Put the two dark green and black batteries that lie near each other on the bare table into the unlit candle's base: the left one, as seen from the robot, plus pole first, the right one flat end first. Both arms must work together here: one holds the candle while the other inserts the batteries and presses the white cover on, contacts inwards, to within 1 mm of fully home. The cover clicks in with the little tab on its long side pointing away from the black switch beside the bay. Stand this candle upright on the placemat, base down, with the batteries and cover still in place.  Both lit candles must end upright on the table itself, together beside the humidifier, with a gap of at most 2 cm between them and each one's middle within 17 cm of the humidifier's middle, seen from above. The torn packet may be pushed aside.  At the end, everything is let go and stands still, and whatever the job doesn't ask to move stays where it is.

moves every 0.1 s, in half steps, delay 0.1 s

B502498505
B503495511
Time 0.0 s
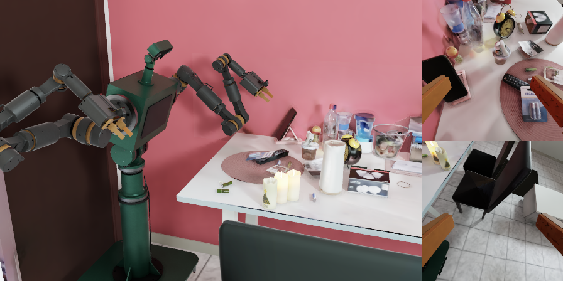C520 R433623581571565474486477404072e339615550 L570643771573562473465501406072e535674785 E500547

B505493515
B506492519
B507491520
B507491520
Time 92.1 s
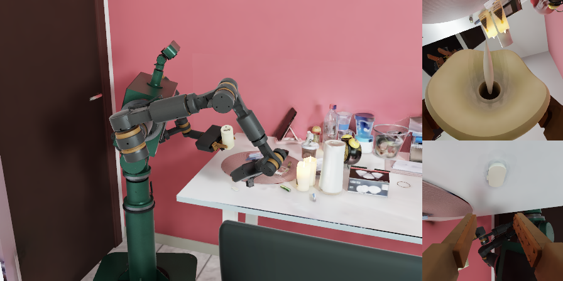C520 R524695659454560565418500442031e511591597 L521680722570491429561456566052e396699754 E500547

hold
R496502502496500500500e496494504
R488508504484498499500e493482516
R478516507470496495500e485468535
R474520507462494491500e478458549
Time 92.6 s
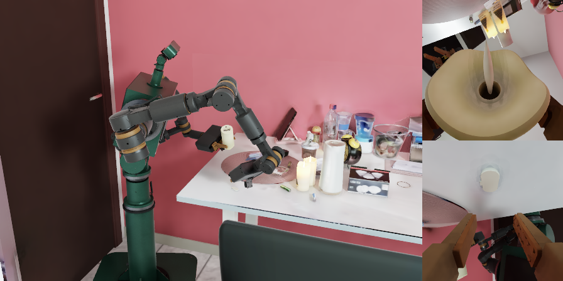C520 R522697659454566559419495442031e509588600 L521680722570491429561456566052e396699754 E500547

R476524503455494485500e470454561
R484524501451494478500e462448567
R494518498451496470500e454448572
R504512498457498463500e448450572
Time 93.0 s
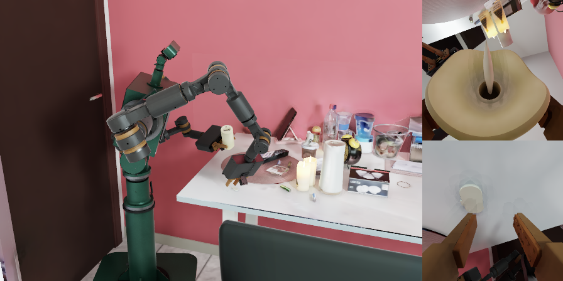C520 R518703659464588529419485444031e503579613 L521680722570491429561456566052e396699754 E500547

R510504502465498463500e446456570
R514498506471498463500e448466562
R514496508479496467500e454472552
R510496510487496476500e465482539
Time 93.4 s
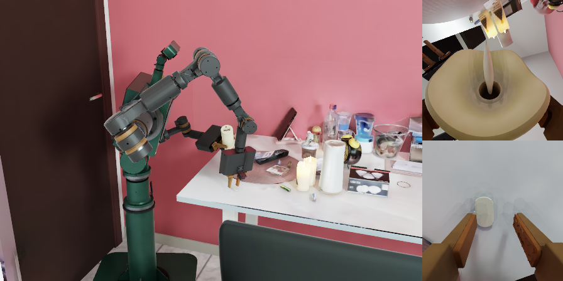C520 R521703659491599504416494446031e492570626 L521680722570491429561456566052e396699754 E500547

R506496506494498486500e479490523
Re492496508
hold
hold
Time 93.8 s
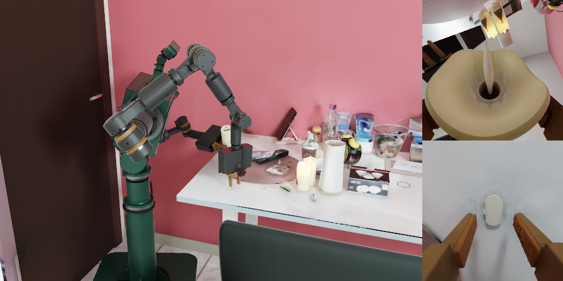C520 R523703660500600500416500445031e488567631 L521680722570491429561456566052e396699754 E500547

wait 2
R500504500
R500504500
R500504500
R500506500
R500506500
R500506500
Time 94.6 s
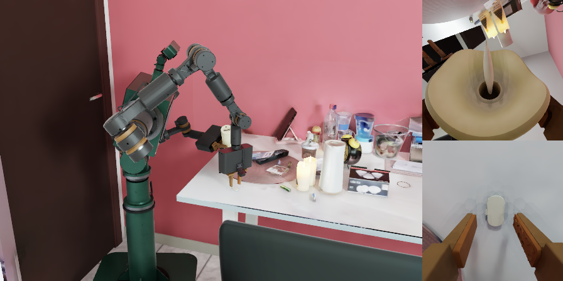C520 R523703660500600500416500445031e488568631 L521680722570491429561456566052e396699754 E500547

R502504500
R502504500
R500506500
R500506500
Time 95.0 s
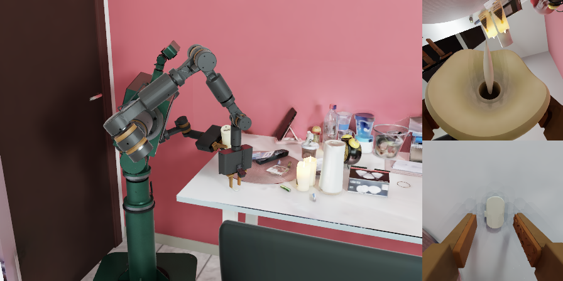C520 R523704660500600500416500445031e488568631 L521680722570491429561456566052e396699754 E500547

R500506500
R500506500
R500504500
hold
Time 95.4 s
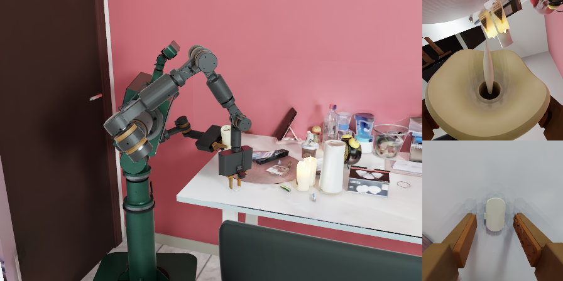C520 R523705660500600500417500445031e489569632 L521680722570491429561456566052e396699754 E500547

R500504500
R502506500
R500506500
R500506500
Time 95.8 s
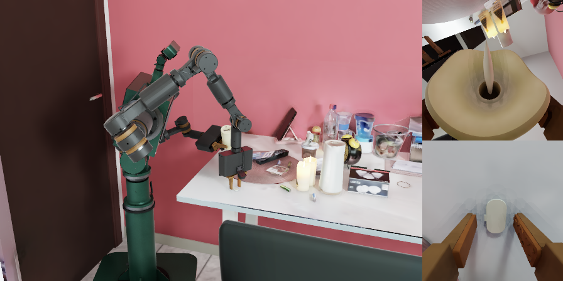C520 R523706660500600500417500445031e490569632 L521680722570491429561456566052e396699754 E500547

R500506500
R498504500
R500504500
R500506500
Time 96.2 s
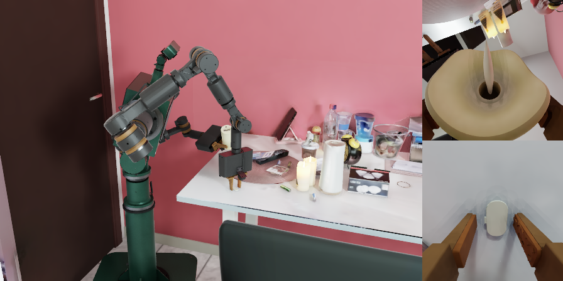C520 R523707660500600500417500445031e490570632 L521680722570491429561456566052e396699754 E500547

R498506500
R500506500
R500504500
R500500500
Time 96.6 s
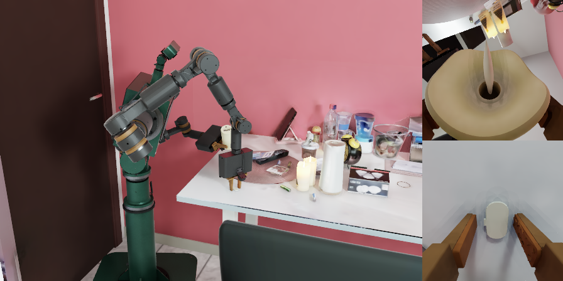C520 R523708660500600500417500445031e491570632 L521680722570491429561456566052e396699754 E500547

hold
R500500500
R498498500
hold
R500500500500500500495
R500500500500500500495
R500500500500500500494
R500500500500500500494
R500500500500500500494
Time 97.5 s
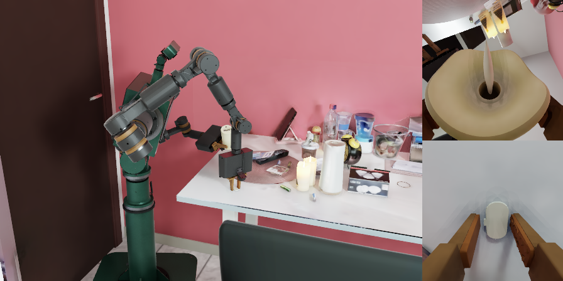C520 R523708660500600500417500445024e491570632 L521680722570491429561456566052e396699754 E500547

R500500500500500500494
R500500500500500500494
R500500500500500500494
R500500500500500500494
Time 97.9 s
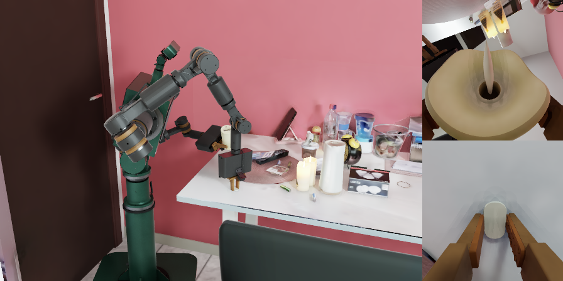C520 R523708660500600500417500445017e490570632 L521680722570491429561456566052e396699754 E500547

R500500500500500500494
R500500500500500500495
R500502500500500500495
R500484500500500500507
R500466500
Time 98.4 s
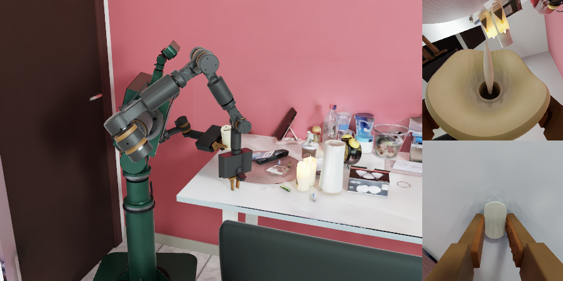C520 R523707660500600499417499445016e490570632 L521680722570491429561456566052e396699754 E500547

R502448500
R502434500
R504460502500458500500
R504490502500414500500
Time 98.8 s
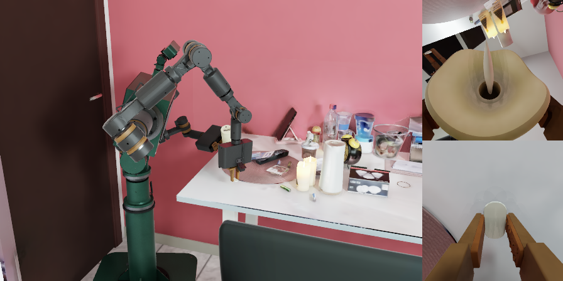C520 R523696660500600499421499439016e485565629 L521680722570491429561456566052e396699754 E500547

R500500502502406500500
R500500502502408500500
R498500502500408500500
R498500502500406500500
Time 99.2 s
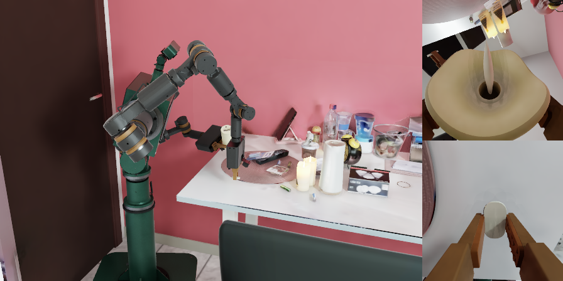C520 R523695660501600499482499402016e489565620 L521680722570491429561456566052e396699754 E500547

R500502502502408502500
R500502502502408502500
R500500502500406500500
R500500502500406500500
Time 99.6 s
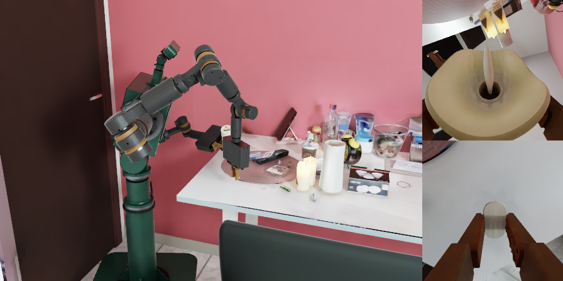C520 R523695660501600499554499416016e495569612 L521680722570491429561456566052e396699754 E500547

R500502502500408502500
R498502502500408502500
R498500502502406500500
R498500502502406502500
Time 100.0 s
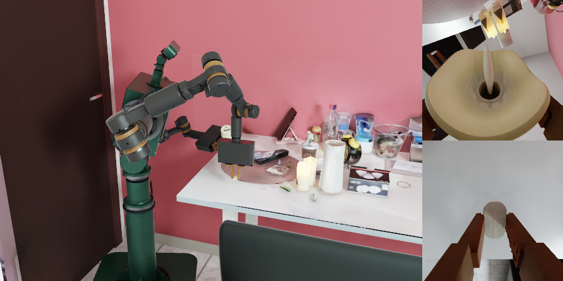C520 R523695660501600499597499476016e501574605 L521680722570491429561456566052e396699754 E500547

R498502502500408502500
R500502502500408500500
R500500502502450500500
R498500502502494502500
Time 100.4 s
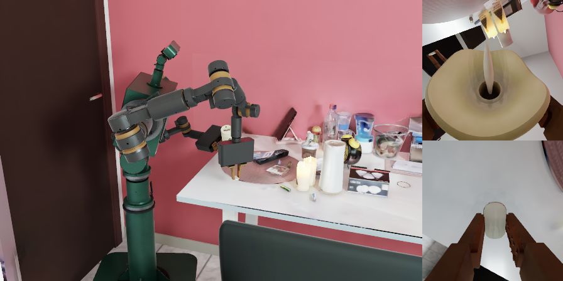C520 R524695660501600499591499542016e505579599 L521680722570491429561456566052e396699754 E500547

hold
hold
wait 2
R500498506500498500500e500498502
R501492516504490498500e498496504
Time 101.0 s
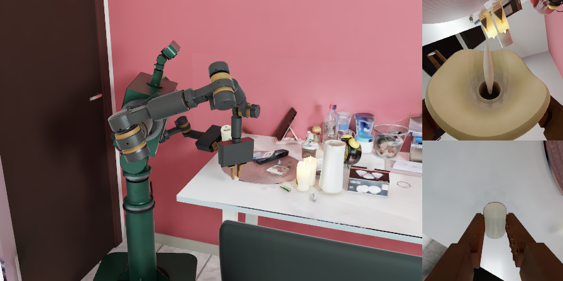C520 R523695660501600500590500543016e505580598 L521680722570491429561456566052e396699754 E500547

R501484530508480496500e494492504
R499476544512472496500e494490506
R500468556514466494500e492488508
R498460564516460491500e490486510
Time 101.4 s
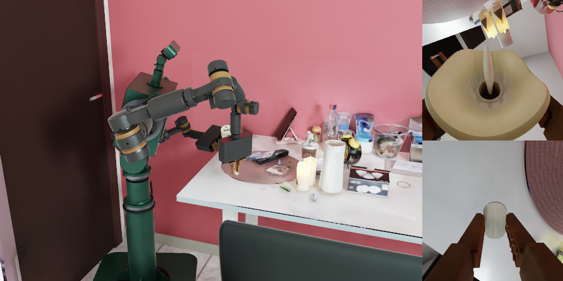C520 R523692668503600507581494558016e505579599 L521680722570491429561456566052e396699754 E500547

R496454572518456489500e488484510
R494450574518454487500e488484510
R491446578518450485500e488484512
R491442578517450481500e486482512
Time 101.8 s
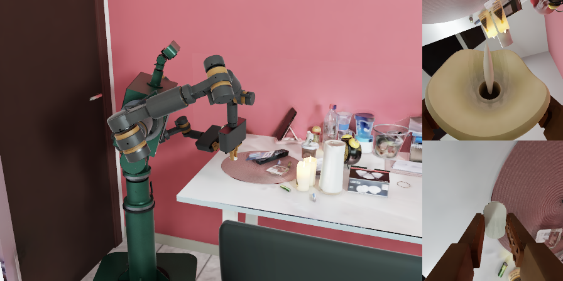C520 R522681684506597522554478581016e502575601 L521680722570491429561456566052e396699754 E500547

R487442576517450479500e486482510
R484442571515452479500e486484510
R484444565513458482500e486484510
R484448559513462482500e488486508
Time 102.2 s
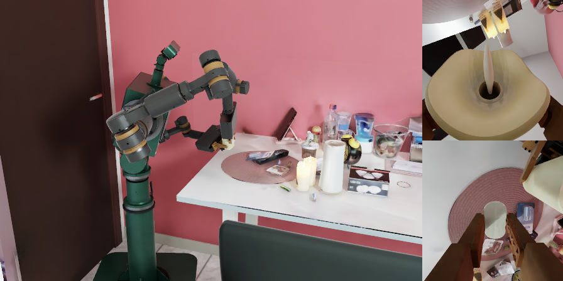C520 R519669700509593537516462591016e499571604 L521680722570491429561456566052e396699754 E500547

R486454551511466482500e490488506
R485462541510472486500e492492506
R489474530508480490500e494494504
R495486516504490494500e496496504
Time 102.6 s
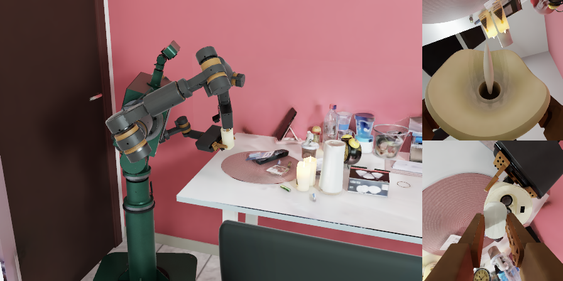C520 R516659711510588547489454588016e497569605 L521680722570491429561456566052e396699754 E500547

R498494504e498498502
hold
hold
hold
